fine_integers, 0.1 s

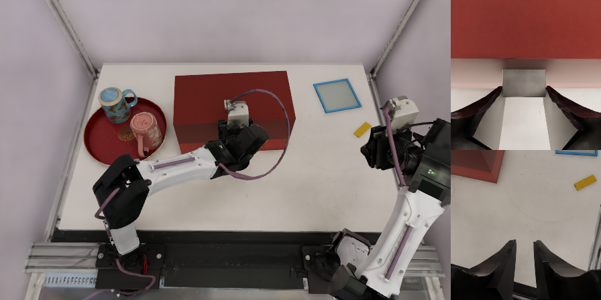R 212 -333 307, 79 22 -57, 27 -96 1, 22. L 340 -4 160, 89 5 -45, 7 -100 3, 44. Camera -174 9 981, 49 2 -87, 1 -100 -1
21212,-33267,30733,-26563,-3762,-13977,2188,34032,-415,15958,-26675,-1205,-16392,4414

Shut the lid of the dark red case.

21190,-33244,30710,-26559,-3755,-13956,2232,33730,-78,15025,-26860,-726,-15539,7018
